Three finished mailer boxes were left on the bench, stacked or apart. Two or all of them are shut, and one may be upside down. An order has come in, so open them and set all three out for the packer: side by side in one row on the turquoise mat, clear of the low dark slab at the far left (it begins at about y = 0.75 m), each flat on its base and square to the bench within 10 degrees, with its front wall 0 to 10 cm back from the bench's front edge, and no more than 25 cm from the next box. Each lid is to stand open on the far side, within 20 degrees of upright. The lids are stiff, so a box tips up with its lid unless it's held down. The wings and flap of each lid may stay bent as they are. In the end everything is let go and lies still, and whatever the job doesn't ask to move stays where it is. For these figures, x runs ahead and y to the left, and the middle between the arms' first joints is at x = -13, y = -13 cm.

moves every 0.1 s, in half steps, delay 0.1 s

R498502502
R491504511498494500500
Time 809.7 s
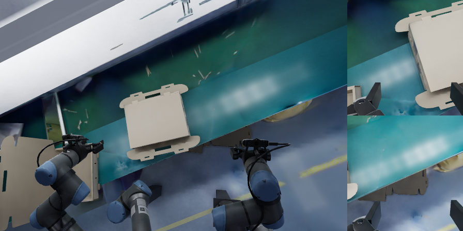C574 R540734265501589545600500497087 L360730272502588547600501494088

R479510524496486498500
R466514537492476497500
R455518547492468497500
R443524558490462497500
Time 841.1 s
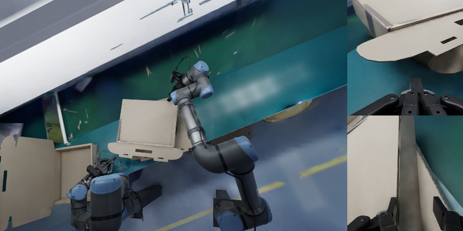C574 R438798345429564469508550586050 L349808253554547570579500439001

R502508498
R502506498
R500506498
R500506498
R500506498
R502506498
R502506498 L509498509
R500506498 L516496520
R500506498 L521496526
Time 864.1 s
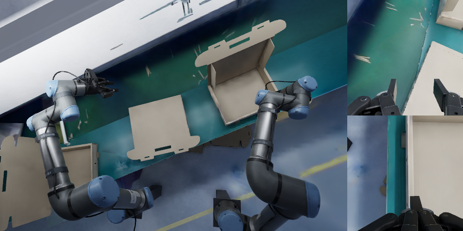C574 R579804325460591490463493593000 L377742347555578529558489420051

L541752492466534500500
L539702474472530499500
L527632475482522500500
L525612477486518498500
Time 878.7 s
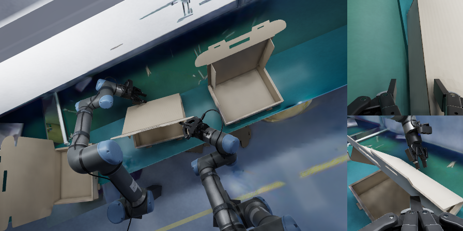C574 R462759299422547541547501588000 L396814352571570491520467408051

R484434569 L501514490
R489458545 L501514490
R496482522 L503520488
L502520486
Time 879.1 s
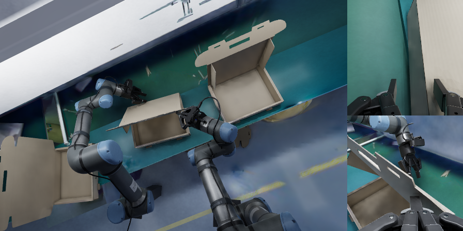C574 R460749309422547541547501588000 L396813352571570491520467408051

L504522484
L501518488
L504522484
L502520486
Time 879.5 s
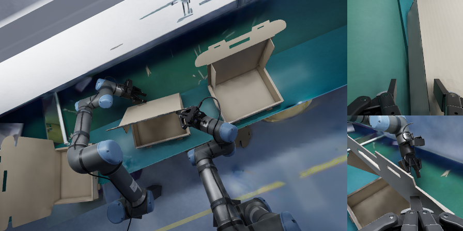C574 R460750309422547541547501588000 L396813352571570491520467408051

L502518486
L501518488
L502522484
L502520486
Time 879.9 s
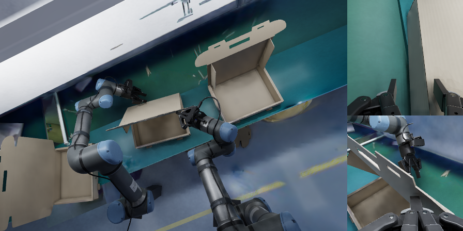C574 R460749309422547541547501588000 L396813352571570491520467408051

L502520486
L500520486
L502518486
L499518488
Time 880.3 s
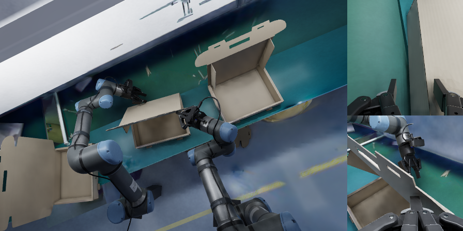C574 R460749309422547541547501588000 L396813352571570491520467408051

L502522484
L500522486
L502518486
L502520486
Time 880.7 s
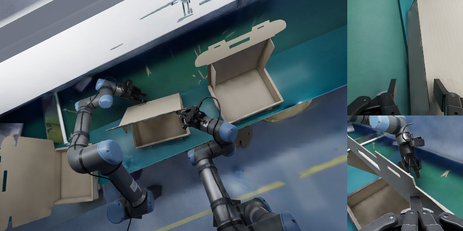C574 R460749309422547541547501588000 L396814352571570491520467408051

L502518486
L499518488
L502522484
L500520486
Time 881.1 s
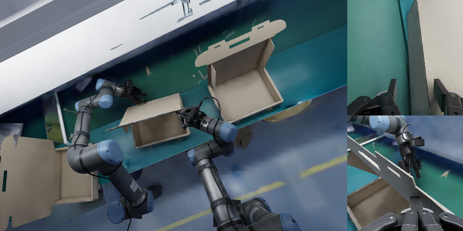C574 R460749309422547541547501588000 L396814352571569491521467408051

L499516488
L502520486
L502518486
L502518486
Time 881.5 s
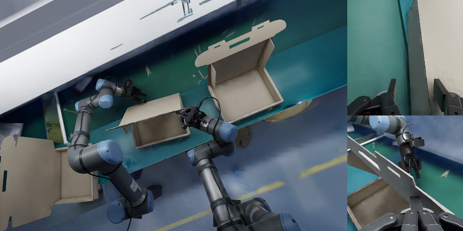C574 R460749309422547541547501588000 L396814352571570491520467408051

L502518486
L502520486
L502518486
L499518488
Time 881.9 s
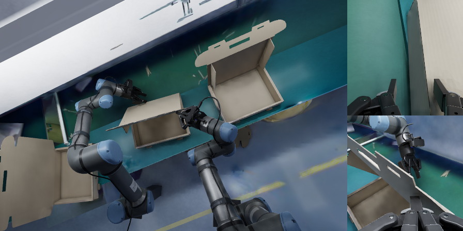C574 R460749309422547541547501588000 L396814352571570491520467408051

L502518486
L500518486
L499516488
L502518486
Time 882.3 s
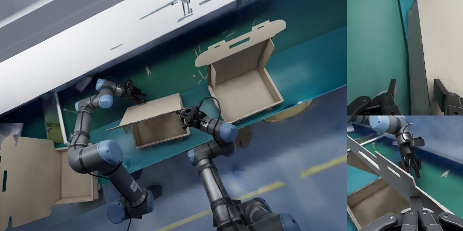C574 R460749309422547541547501588000 L396813352571570491520467408051

L502520486
L499518488
R506480481 L491492491
R500500500 L500500500500500500500
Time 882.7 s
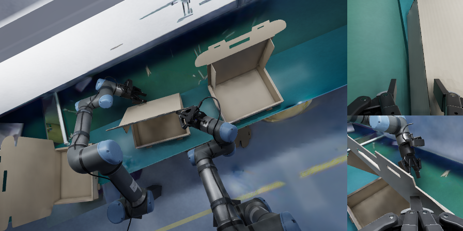C574 R460749309422547541547501588000 L396814352571570491520467408051

R500500500 L500500500
R495514511
R500494498
hold
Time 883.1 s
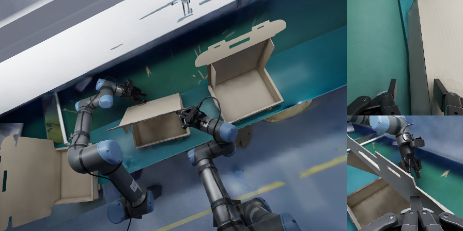C574 R460749309422547541547501588000 L397814352571569491520467408050

hold
R503488488 L497488508
R506476479 L494476515
R510460463 L482454514
R513452455 L472444503
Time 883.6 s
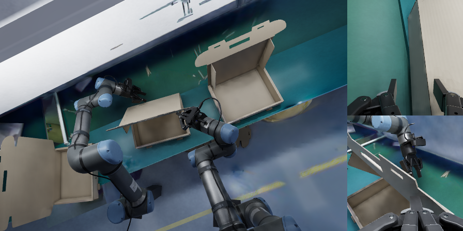C574 R461746306422547541547500588000 L396811354571570491520467408050

R516442445500500500540 L450434478
R517436439500500500540 L438432461
R517434437500500500540 L428434444
R517436439500500500535 L428436440
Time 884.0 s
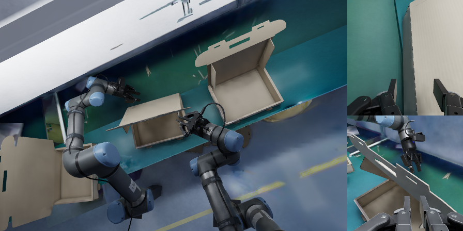C574 R464734296422547541547500588028 L386799348571569491520467408050

R510460463500500500521 L452458461
R504484482500500500508 L480480482
hold
hold
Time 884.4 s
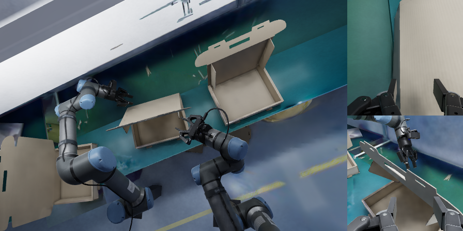C574 R465729291422547542547500588050 L380794343571570491520467408050

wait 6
R483534506497496492500
R442622518489488469500
R392738514481472436500
R415690507486476448500
R412724480487464436500
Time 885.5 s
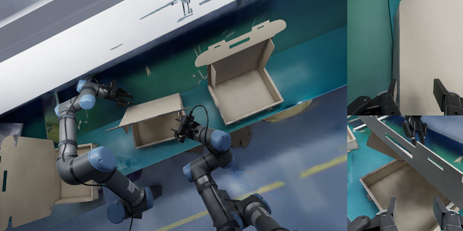C574 R454754293432566530538497592050 L380794343571570491520467408050

R423744453488454426500
R431716454489456434500
R461666448494460447500
R482606462496472463500
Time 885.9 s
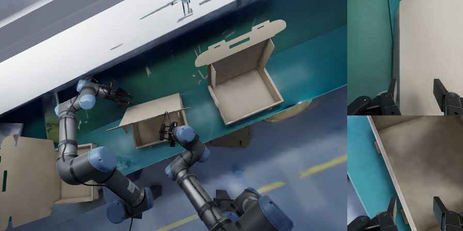C574 R441793286459590511511493599050 L380794343571570491520467408050

R482592466497476470500
R497522494499494492500
hold
hold
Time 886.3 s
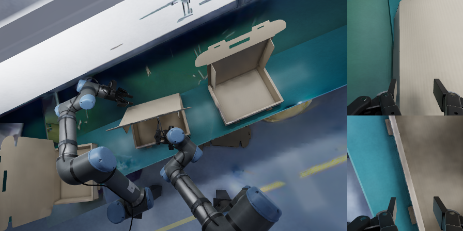C574 R439804281470595506500494600050 L380794343571570491520467408050

hold
R468518499497486494500
R407554490492460483500
R379568483488448479500
R419548485494464485500
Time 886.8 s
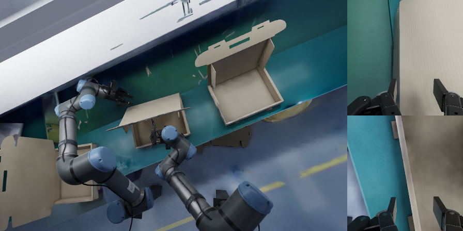C574 R430809281475597499486497599050 L380794343571570491520467408050

R477516493496488496500
hold
hold
hold
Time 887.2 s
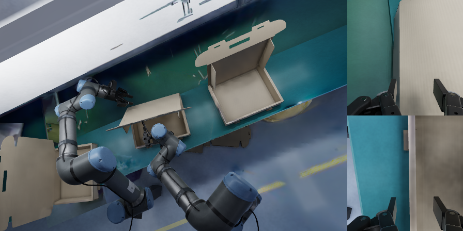C574 R424813279480598494476501597050 L380794343571570491520467408050

hold
R498526502
R500574502
R502596500
R504566498
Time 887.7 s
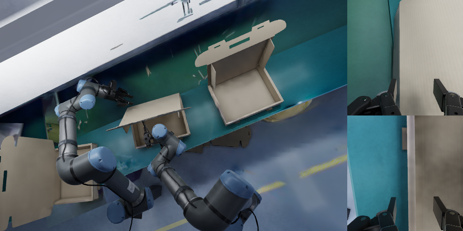C574 R423820280480598494476501597050 L380794343571570491520467408050

R502522498
hold
hold
hold
R502500500500500500460
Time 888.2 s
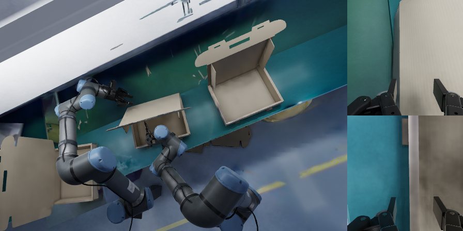C574 R423826279480598494476501597050 L380794343571570491520467408050

R502500500500500500460
R502500500500500500460
R500498500500500500469
R500498500502500500485
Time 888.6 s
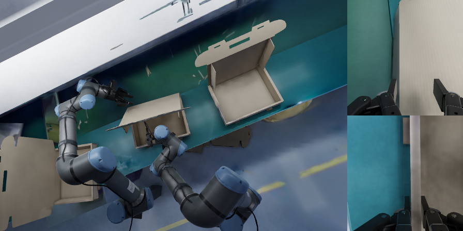C574 R424826279480598494476501597014 L380794343571570491520467408050

R500498500502500500487
R500498500500500500487
R498498500500500500487
hold
